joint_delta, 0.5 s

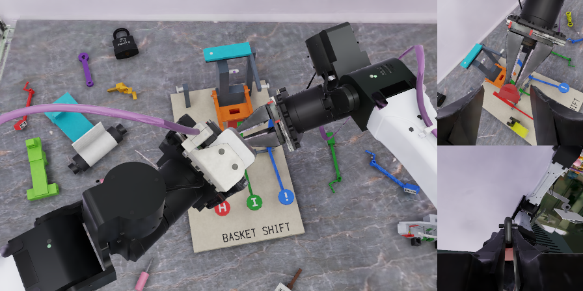R joints 23 100 92 -56 -62 88, 276 -6 309, -16 90 -41, -81 -36 -46, 7. L joints -60 67 66 -11 -20 16, 250 7 353, 75 -63 -20, -66 -68 -33, 51. Camera 5 6 868, 42 1 -91, 0 -100 -1

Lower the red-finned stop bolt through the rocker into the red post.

R500500500500500500493 L500500500500501502460
